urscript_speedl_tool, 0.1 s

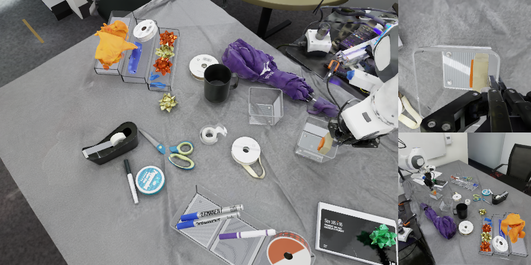R 370 686 325, -7 99 10, 90 11 -42, 3. Camera 777, 0 89 46, 100 0 0

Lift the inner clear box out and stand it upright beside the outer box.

speedl(in_tool([0.001, 0.004, 0.041, 0.04, -0.01, 0.02]), a=5)
rq_move(254)
